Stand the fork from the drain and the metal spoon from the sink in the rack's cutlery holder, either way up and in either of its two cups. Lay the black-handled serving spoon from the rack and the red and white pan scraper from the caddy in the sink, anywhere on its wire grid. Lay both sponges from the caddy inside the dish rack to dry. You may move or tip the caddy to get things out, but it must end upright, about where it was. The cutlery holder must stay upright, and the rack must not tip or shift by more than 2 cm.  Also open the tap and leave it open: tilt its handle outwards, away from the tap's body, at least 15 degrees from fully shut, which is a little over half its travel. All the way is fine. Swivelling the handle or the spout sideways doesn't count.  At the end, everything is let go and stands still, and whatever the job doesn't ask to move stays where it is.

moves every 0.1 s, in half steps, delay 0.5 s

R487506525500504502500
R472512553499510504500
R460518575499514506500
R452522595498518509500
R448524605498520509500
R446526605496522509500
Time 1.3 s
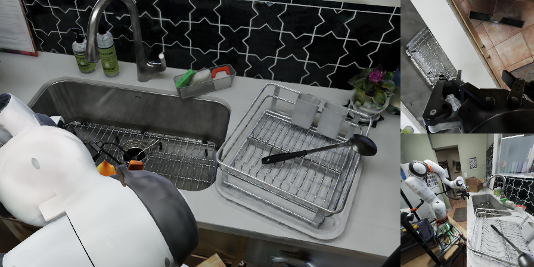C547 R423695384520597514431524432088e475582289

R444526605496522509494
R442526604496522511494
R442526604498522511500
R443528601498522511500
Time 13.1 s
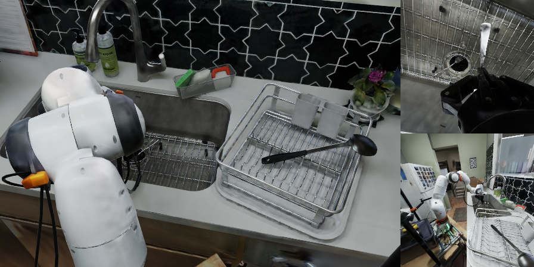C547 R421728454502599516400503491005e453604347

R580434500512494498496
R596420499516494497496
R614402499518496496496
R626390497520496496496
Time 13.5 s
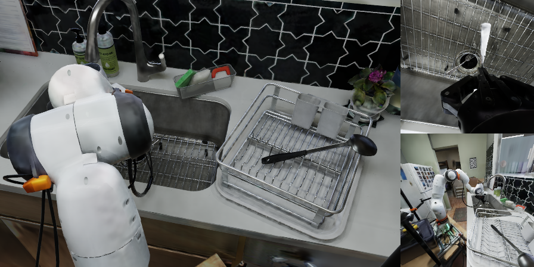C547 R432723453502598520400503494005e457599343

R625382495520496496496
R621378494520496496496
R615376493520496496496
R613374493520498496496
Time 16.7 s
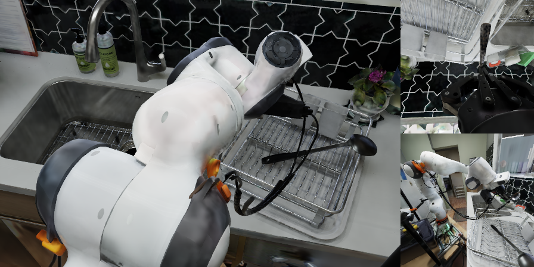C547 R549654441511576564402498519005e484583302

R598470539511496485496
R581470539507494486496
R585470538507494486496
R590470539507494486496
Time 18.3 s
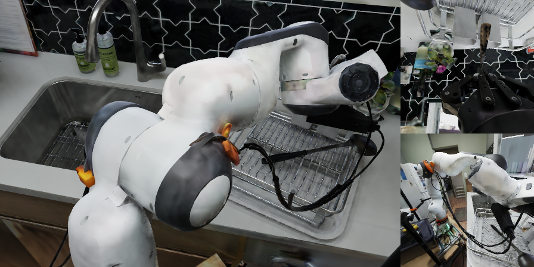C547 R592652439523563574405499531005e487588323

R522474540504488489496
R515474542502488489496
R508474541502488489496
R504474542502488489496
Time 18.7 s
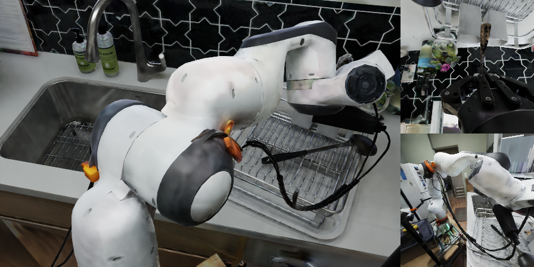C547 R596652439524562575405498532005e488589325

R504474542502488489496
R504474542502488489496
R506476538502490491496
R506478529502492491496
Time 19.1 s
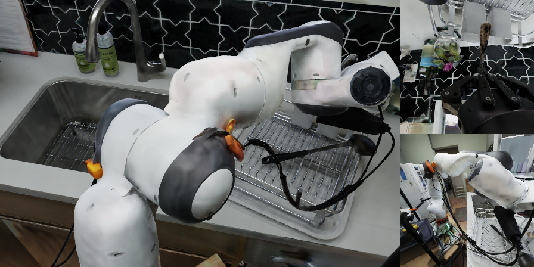C547 R598651438525561575405499532005e489590326

R506480519501496494496
R504484507
R500490502
R499496496
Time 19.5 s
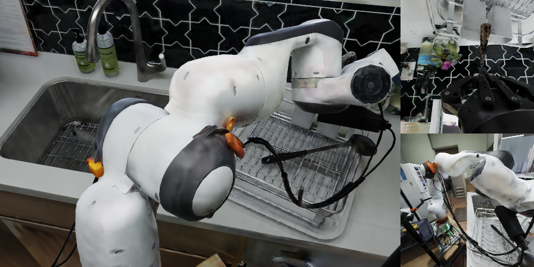C547 R598651441524561576404501529005e489590328

R497500495
R497500495
R495500497
R495500497
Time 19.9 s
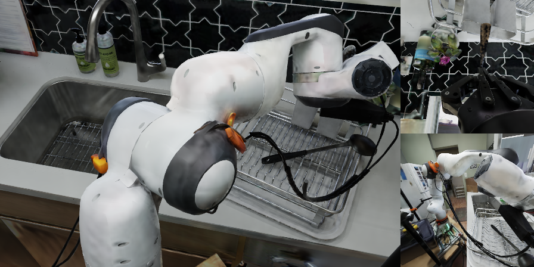C547 R599648444524560577404503527005e489591330

R495500497
R495500497
R495500497
R495500497
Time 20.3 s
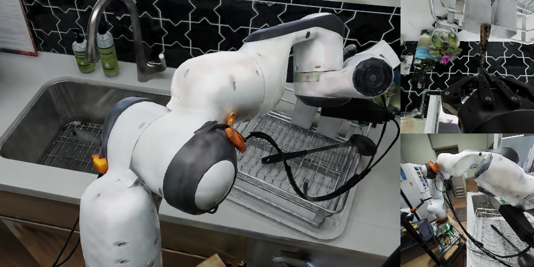C547 R599648444524560577404504527005e490592330

R495500497
R515502511506504507496
R532506526508508511496
R552506543511514516496
R568510555513518516496
R559524549511516512496
R543538540506512507496
R528550527503508504496
R518552517505506503496
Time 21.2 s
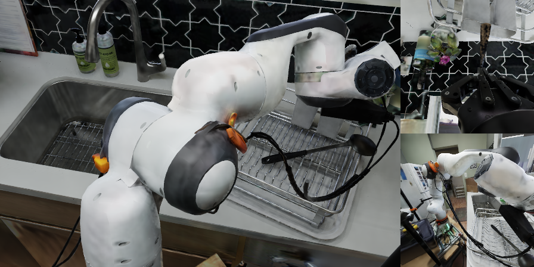C547 R600648445523559578404499529005e491593332

R514558507504504501496
R512562500
R511562492
R508556490501504496496
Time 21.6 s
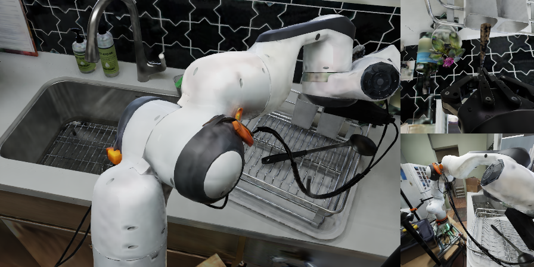C547 R605653449524558578406494533005e493596337

R508548490501504496496
R508540490501506496496
R509534492501506496496
R511532492501506496496
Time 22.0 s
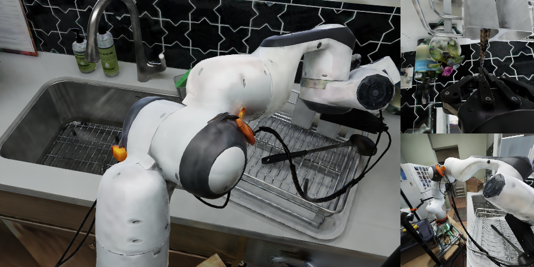C547 R605661449522558579406491533005e494598339

R511530492501504494496
R512530489501504494496
R512532489501506496496
R512526489501506496496
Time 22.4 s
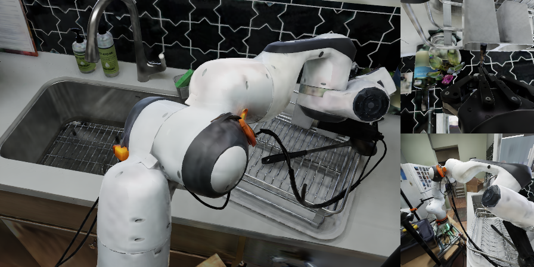C547 R604666448522558579406491533005e495599340

R513522491499506496496
R513516493499506496496
R513514495499506496496
R513514495499506496496
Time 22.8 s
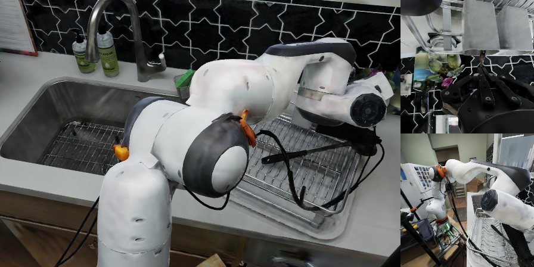C547 R604669448522557579406491532005e495599340

R513514495499506496496
R511512496501504496496
R508508498
R506504499
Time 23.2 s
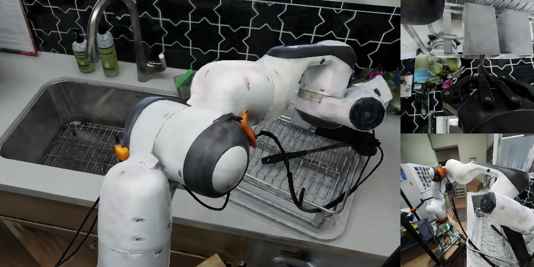C547 R604670447522557579406491532005e495599340

hold
R500496502
R501494504
R499494504
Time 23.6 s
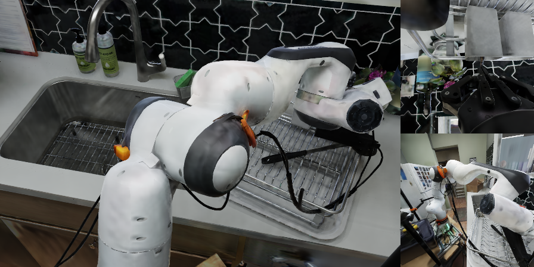C547 R605672447524557579406493534005e495599340

R500494502
R500494502
R500494502
R500494502
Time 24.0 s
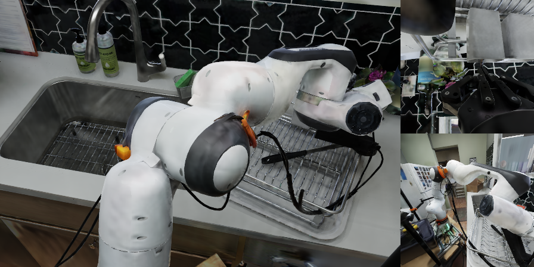C547 R605672447525557579406493535005e495599341

R500496502
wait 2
R500500500500500500539
R500500500500500500539
R500500500500500500536
R500500500498500500527
R500502498498500500518
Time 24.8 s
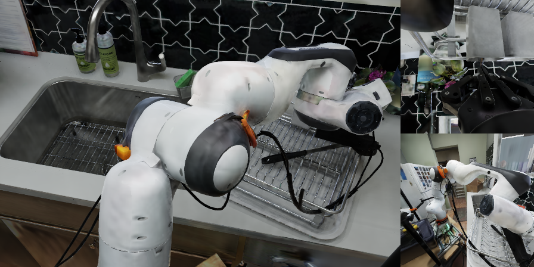C547 R605672447525556579406493534005e495599341

R500502498498500500510
hold
hold
hold
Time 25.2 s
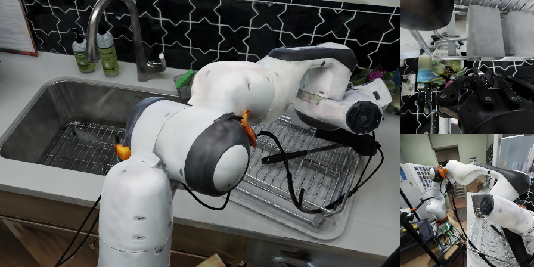C547 R605671447525556579406493534034e495599341

hold
hold
hold
hold
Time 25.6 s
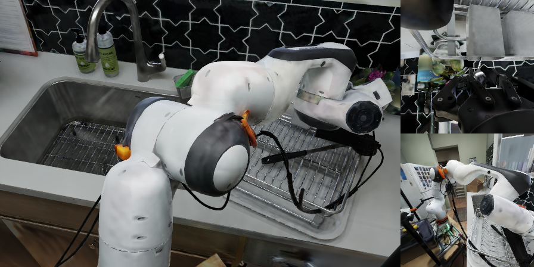C547 R605671447525556579406493534043e495599341

hold
hold
hold
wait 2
R490472473499502506500
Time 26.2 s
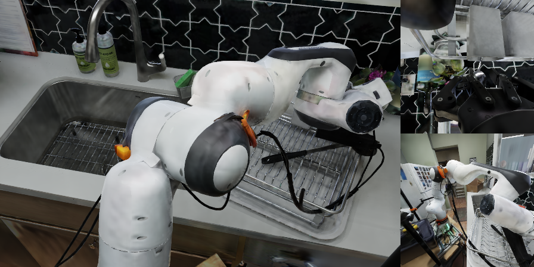C547 R605672447525557579406494534043e495599341

R483444444496504511500
R474442434490512522500
R465450430486518531500
R451474439485524536500
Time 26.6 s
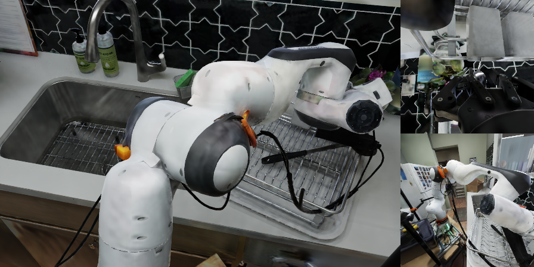C547 R605672447525557578406493534043e495599340

R442496446481530537500
R439514451481534535500
R439520451480538533500
R441522451481542528500
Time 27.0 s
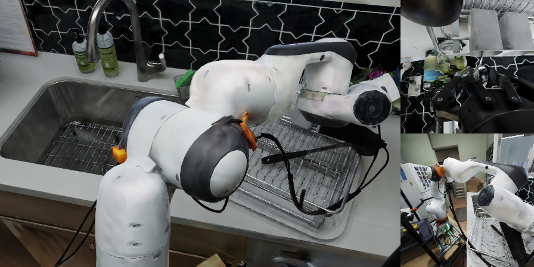C547 R606664440525563574409489541043e494596336

R441524451481542526500
R441524451482544524500
R439524449482544524500
R439524449482546522500
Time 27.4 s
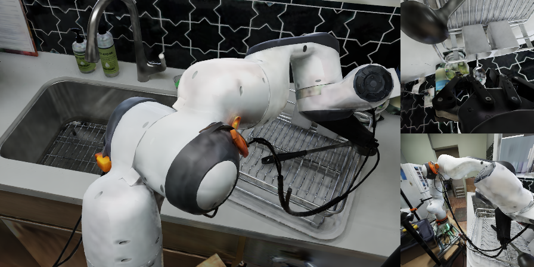C547 R600663433525575562420480557043e489591329

R439526449482546524500
R436528448483544526500
R436528448481544526500
R438526445479544527500
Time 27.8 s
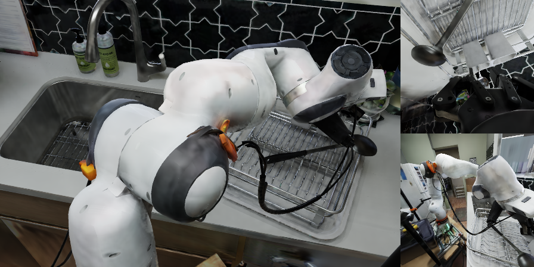C547 R593666427530584546438480576043e486589325

R438524447479546527500
R453518459484532522500
R460512463486530519500
R464510464485528517500
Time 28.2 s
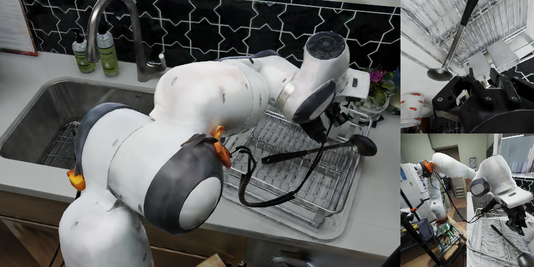C547 R587668422532590530459484590043e484587320

R465508466483528518500
R470504473486520513500
R475502477488518513500
R477502478488516511500
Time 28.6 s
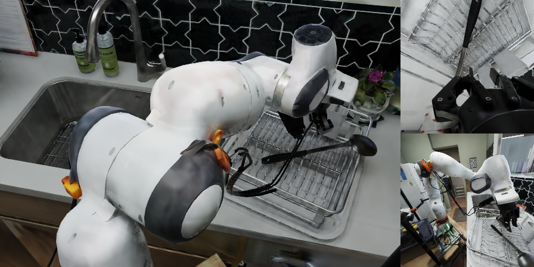C547 R580672417528594518479488597043e484586318

R477502476488516511500
R477502478486516511500
R477504478486516511500
R480504480486516509500
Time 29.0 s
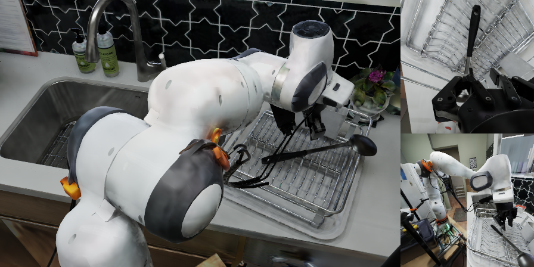C547 R576673414524597510491492599043e483586318

R485502485489512506500
R488502490491508506500
R490500492493504506500
R492500491493504506500
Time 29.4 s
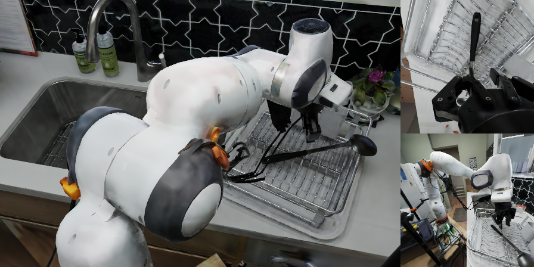C547 R574674411520598505498495600043e483586318

R491500494493502506500
R491500494493502506500
R491500498495502503500
R494500501
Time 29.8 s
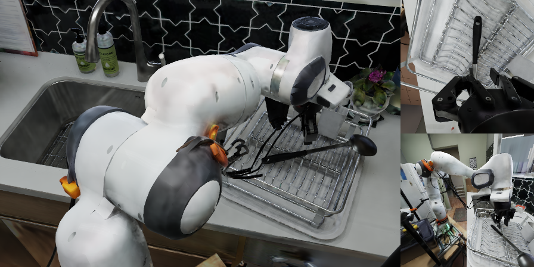C547 R573674410519598503502497600043e483586319

R496502501
hold
hold
hold
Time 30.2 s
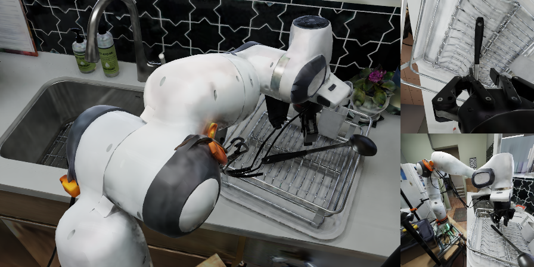C547 R572674409518598500503500600043e482586320

hold
hold
hold
hold
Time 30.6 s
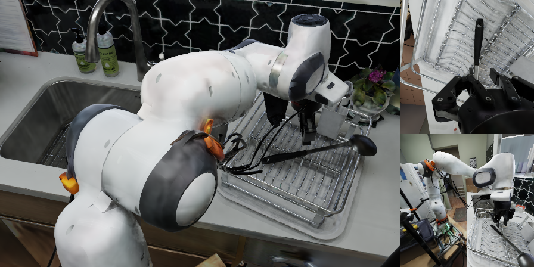C547 R572674410518598499504501600043e482587321

R504526499502502502500
R508548498502506502500
R512566498500508500500
R520568498500506498500
R522564500
R521556502
R519548502
R517540503
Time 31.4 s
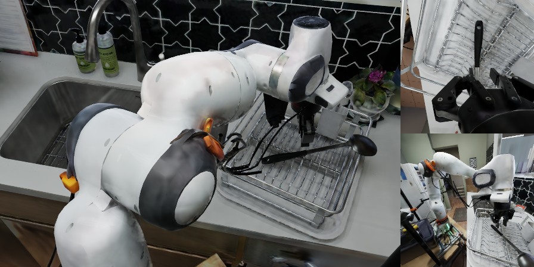C547 R571677409515599499507500600043e481587323

R515536503
R513534503
R513534503
R513534503
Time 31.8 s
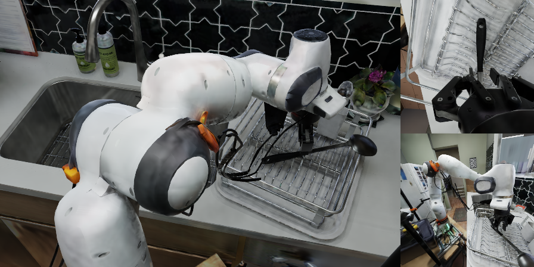C547 R573684409516599497509502600043e480589328

R511528504
R511524504
R509518504
R509516502
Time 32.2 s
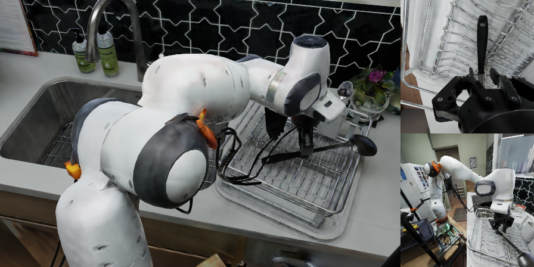C547 R574688409516599497510502600043e480590330

R509514502
R509514502
R506512501
R502508502
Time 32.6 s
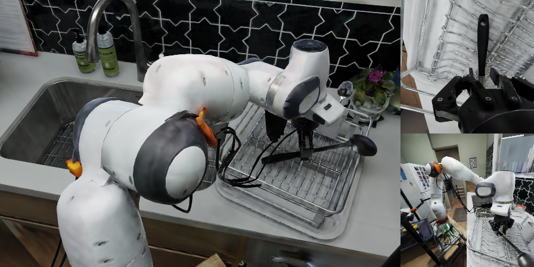C547 R574690409516599497510502600043e480590331

hold
hold
hold
hold
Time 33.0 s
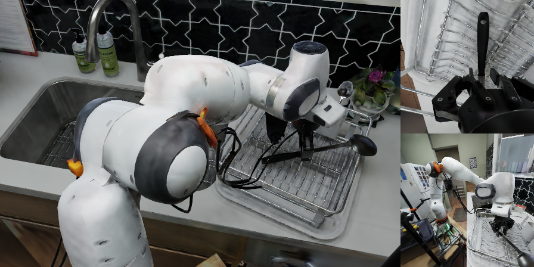C547 R575691409517599498509501600043e480591331

R500498498500502500460
R500498498500502500460
R500498498500502500461
R500498498500502500470
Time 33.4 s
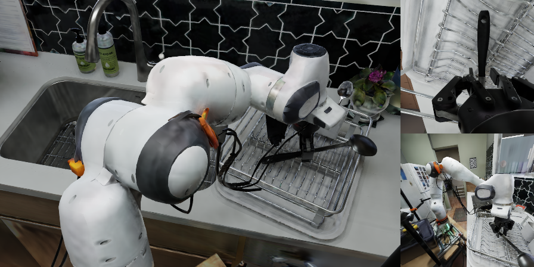C547 R575692409517598498508500600043e480591332

R500498498500502500479
R500498498500502500486
R500498498500502500486
R500498498500502500486
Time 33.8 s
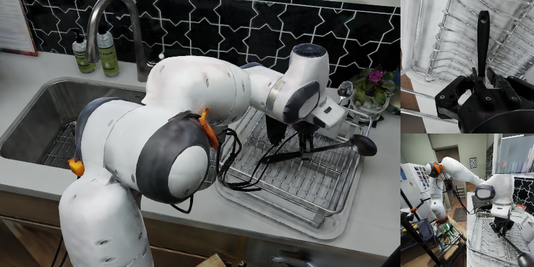C547 R575692409517598498508500600021e480591332

hold
hold
hold
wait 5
R490452502
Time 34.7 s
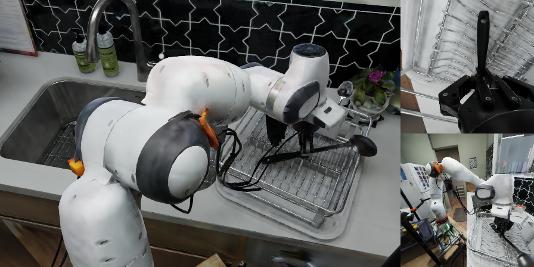C547 R575692409517598498509500600015e480591331

R482406504500498502490
R456370507499494504490
R433352512497492507490
R406362517497492507490
R388378521497492507490
R388410521497492505490
